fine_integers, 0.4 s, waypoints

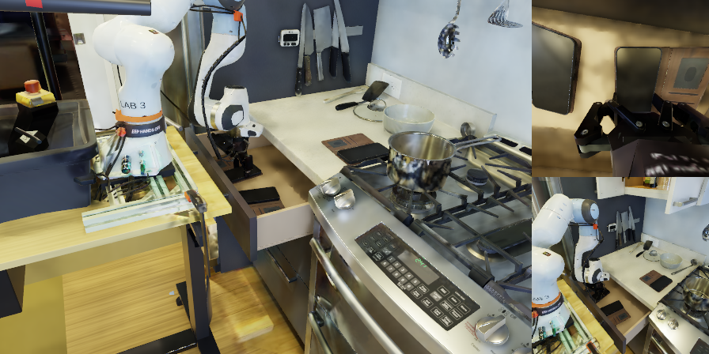R 347 155 -177, 3 -2 -100, -13 99 -2, 78. Camera -135 -1142 638, 35 78 -52, 91 -41 0
34721,15546,-17722,-2050,31053,-288,7782

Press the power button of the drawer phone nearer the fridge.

34721,15546,-17722,-2061,31008,-319,8819
